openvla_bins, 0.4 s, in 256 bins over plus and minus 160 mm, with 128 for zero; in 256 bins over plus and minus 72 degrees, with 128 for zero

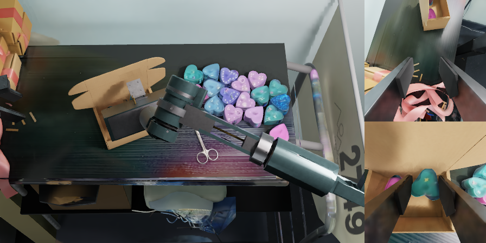R -92 -39 1004, -23 -19 96, 93 -34 15, 36. L -315 -28 923, 46 28 84, 25 87 -42, 38. Camera 947, 0 -42 -91

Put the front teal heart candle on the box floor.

127 133 139 128 128 128 99 128 128 128 128 128 128 122
